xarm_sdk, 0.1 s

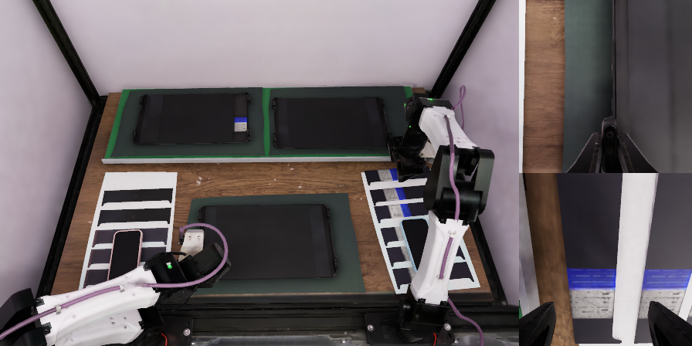R 419 -361 46, -2 1 -100, -100 -8 2, 63. L 146 201 42, 48 2 -88, 2 -100 -1, 9. Camera -161 38 953, 54 0 -84, -2 -100 -1
right.set_servo_cartesian([419.4, -360.6, 46.4, 179.0, 0.6, -85.6])
right.set_gripper_position(604)
left.set_servo_cartesian([146.3, 200.6, 42.0, -179.2, -28.9, 0.5])
left.set_gripper_position(91)

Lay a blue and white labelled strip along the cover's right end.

right.set_servo_cartesian([421.6, -364.7, 18.3, 179.4, 0.5, -85.6])
right.set_gripper_position(619)
left.set_servo_cartesian([149.3, 194.7, 30.3, -181.0, -29.4, 1.0])
left.set_gripper_position(0)
